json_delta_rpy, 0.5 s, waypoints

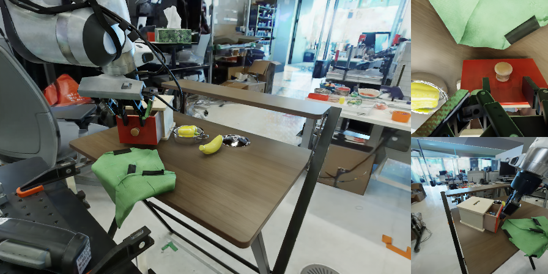R 547 235 87, 26 23 -94, -66 75 0, 44. Camera 239 -348 323, 66 64 -40, 71 -71 3

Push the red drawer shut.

{"arm": {"position": {"x": 12.7, "y": 11.5, "z": 0.1}, "rotation": {"roll": -0.1, "pitch": 0.1, "yaw": 0.0}}}
